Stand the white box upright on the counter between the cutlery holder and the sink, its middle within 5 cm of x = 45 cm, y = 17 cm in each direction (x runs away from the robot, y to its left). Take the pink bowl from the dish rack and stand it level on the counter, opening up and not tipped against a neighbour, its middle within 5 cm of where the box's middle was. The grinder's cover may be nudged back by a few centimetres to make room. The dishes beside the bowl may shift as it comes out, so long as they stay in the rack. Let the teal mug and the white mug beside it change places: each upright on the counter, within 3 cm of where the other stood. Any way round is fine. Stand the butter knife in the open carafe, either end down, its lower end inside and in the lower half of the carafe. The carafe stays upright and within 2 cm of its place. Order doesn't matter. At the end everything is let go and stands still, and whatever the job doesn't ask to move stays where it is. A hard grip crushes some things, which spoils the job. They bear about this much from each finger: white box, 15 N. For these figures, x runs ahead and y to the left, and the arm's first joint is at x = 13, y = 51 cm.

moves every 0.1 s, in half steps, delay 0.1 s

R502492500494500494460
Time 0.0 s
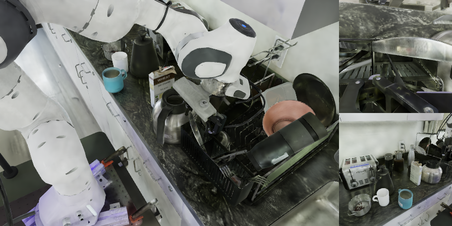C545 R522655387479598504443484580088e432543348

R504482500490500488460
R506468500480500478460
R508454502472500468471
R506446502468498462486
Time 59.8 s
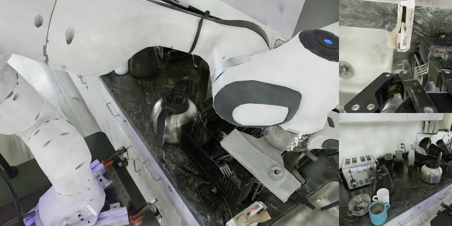C545 R554629326507600504440501580034e431545333

R471458594512480476500
R477474592510480474500
R483478596512478472500
R485478600512476472500
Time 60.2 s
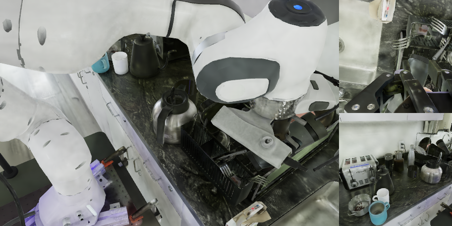C545 R554622340517598511432503573033e423547328

R481482574510482478500
R485484574510482480500
R491484576510482478500
R497484590510480476500
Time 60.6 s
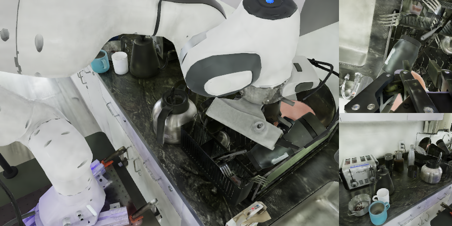C545 R555621352525595517427507568033e420548325

R491486574510484482500
R495490578510484484500
R501492582512484484500
R509494592512482482500
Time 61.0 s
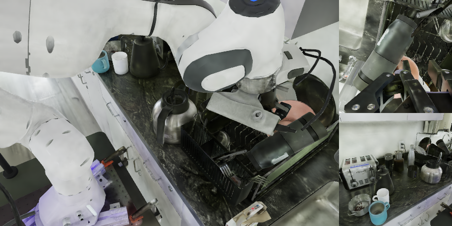C545 R558620363532592521423512562033e421549324

R503496574510486486500
R509502572510486488500
R517508574510486488500
R527512582510484486500
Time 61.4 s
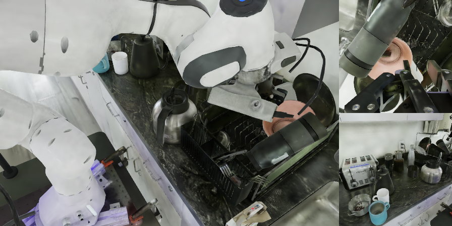C545 R560620375537589528420515557033e424548323

R523514564506488490500
R527532558504492492500
R532548552502494494500
R537560556502494492500
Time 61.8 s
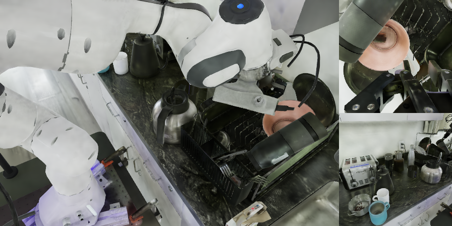C545 R565623385539586533417517553033e429548325

R528550542502494494500
R528554534
R524552526
R524552522
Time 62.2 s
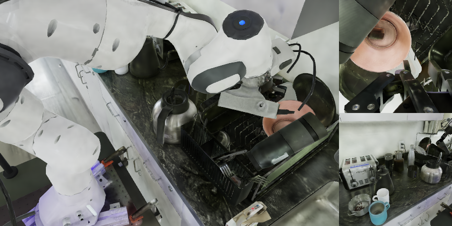C545 R569631390541584535417519552033e436546331

R522548520
R518540518
R516532518
R514524516
